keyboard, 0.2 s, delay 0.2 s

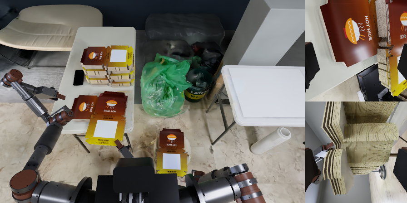R -193 1103 392, -64 0 77, -1 100 0, 72. L -576 961 647, 54 81 22, 84 -50 -22, 72. Camera 1169, 2 84 55, 100 -2 0

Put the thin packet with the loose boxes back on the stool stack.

R> a2 s6
